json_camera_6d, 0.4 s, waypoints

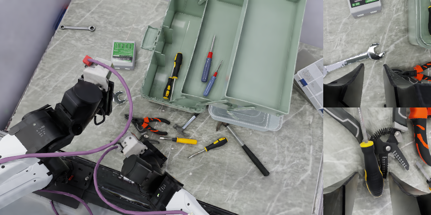R -46 166 721, -30 -31 90, 72 -70 0, 46. L -163 -43 622, 21 -57 79, 95 30 -4, 29. Camera 763, 1 -21 -98
{"right": {"position": [-0.046, 0.166, 0.721], "rotation": [-0.630, -0.646, -0.432, 0.717, -0.697, -0.003], "gripper": 0.046}, "left": {"position": [-0.163, -0.043, 0.622], "rotation": [0.212, -0.766, -0.607, 0.954, 0.297, -0.042], "gripper": 0.029}}

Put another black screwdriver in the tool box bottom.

{"right": {"position": [-0.046, 0.166, 0.721], "rotation": [-0.629, -0.646, -0.432, 0.717, -0.697, -0.002], "gripper": 0.001}, "left": {"position": [-0.191, -0.044, 0.624], "rotation": [0.216, -0.767, -0.604, 0.952, 0.303, -0.045], "gripper": 0.030}}
